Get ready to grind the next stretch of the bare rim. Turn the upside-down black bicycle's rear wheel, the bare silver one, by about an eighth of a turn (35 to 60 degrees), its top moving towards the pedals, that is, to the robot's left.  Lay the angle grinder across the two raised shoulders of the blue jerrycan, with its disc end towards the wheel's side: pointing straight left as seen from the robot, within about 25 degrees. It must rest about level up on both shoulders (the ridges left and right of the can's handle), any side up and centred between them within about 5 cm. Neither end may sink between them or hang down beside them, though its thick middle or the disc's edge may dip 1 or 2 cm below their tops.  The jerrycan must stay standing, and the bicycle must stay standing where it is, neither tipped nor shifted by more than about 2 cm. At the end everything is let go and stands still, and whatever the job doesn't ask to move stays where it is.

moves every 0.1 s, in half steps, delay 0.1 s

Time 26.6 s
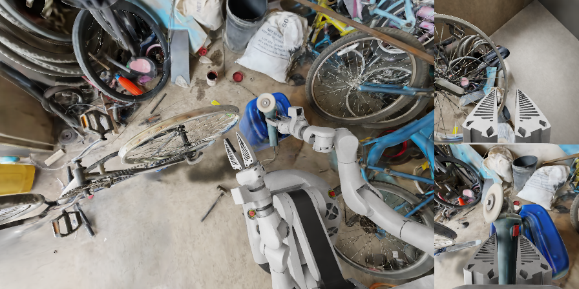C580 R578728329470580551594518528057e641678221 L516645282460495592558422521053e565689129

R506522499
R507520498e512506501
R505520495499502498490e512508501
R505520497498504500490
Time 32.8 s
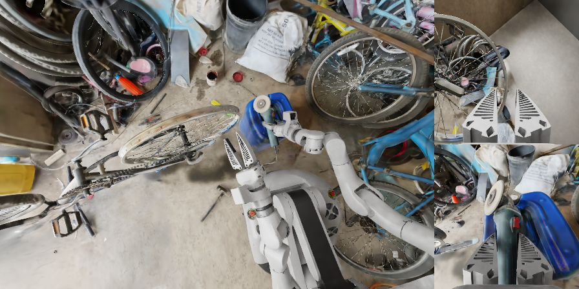C580 R579741327474582550596517523061e643680219 L516645282460495592558422521053e565689129

R498490508502500500460
R498480508
R498470508502498499490
R498452510504494499490
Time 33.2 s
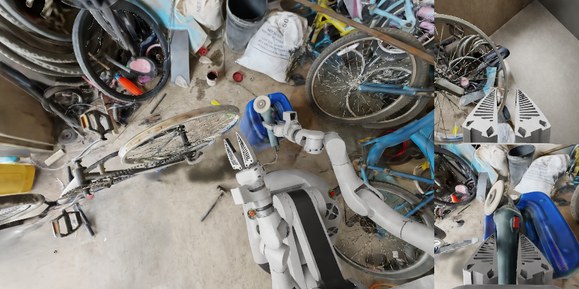C580 R579740327475583549596515523061e643679220 L516645282460495592558422521053e565689129

R493436511506492501490
R487428511508492502490
R487430509508492502490
R487440509506494501490
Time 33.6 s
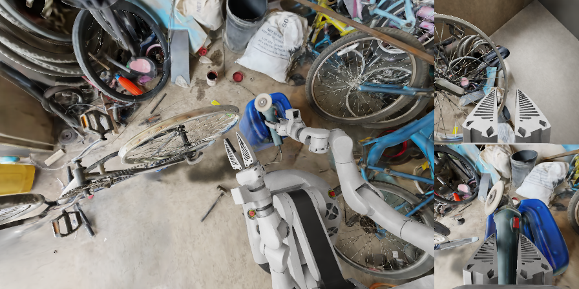C580 R580731327474582550595513529061e642678221 L516645282460495592558422521053e565689129

R489452510506494501490
R488466507503496503490
R490476508
R490480506
